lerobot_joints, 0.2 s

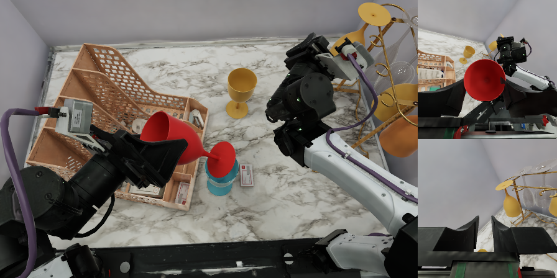R joints 28 84 57 51 65 9, 418 -257 358, 77 -62 15, -48 -72 -50, 29. L joints -59 49 62 -19 -21 -41, 199 63 385, 80 -60 -10, -42 -67 61, 82. Camera 17 -9 797, 40 -1 -92, -5 -100 -1
{"right_j1.pos": 27.6, "right_j2.pos": 83.8, "right_j3.pos": 57.0, "right_j4.pos": 50.7, "right_j5.pos": 64.7, "right_j6.pos": 8.8, "right_grip.pos": 33, "left_j1.pos": -59.3, "left_j2.pos": 49.1, "left_j3.pos": 61.6, "left_j4.pos": -18.8, "left_j5.pos": -21.4, "left_j6.pos": -40.7, "left_grip.pos": 93}

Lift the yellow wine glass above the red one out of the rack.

{"right_j1.pos": 23.7, "right_j2.pos": 88.4, "right_j3.pos": 57.7, "right_j4.pos": 58.8, "right_j5.pos": 63.1, "right_j6.pos": -2.2, "right_grip.pos": 34, "left_j1.pos": -70.6, "left_j2.pos": 50.4, "left_j3.pos": 60.7, "left_j4.pos": -26.9, "left_j5.pos": -31.3, "left_j6.pos": -38.7, "left_grip.pos": 47}
